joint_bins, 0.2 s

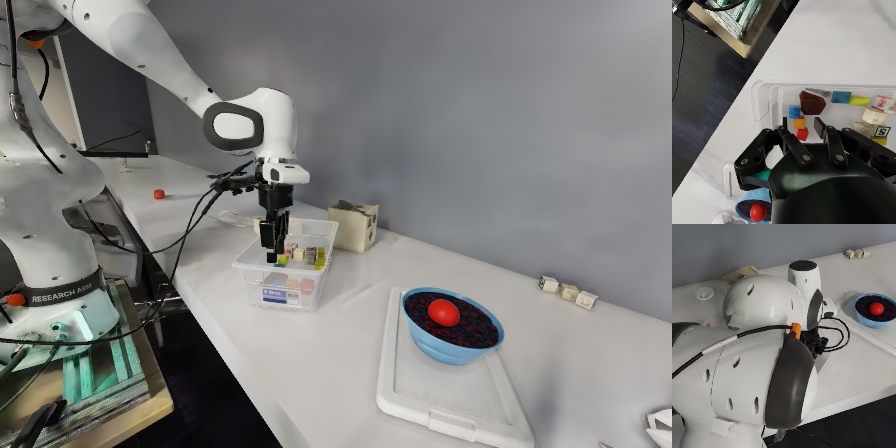R joints -38 -11 2 -143 -6 132 18, 351 -272 106, -8 -6 -99, 75 65 -10, 52. Camera 63 -749 370, 67 67 -32, 71 -70 5

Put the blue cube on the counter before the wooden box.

128 128 128 128 128 128 128 151
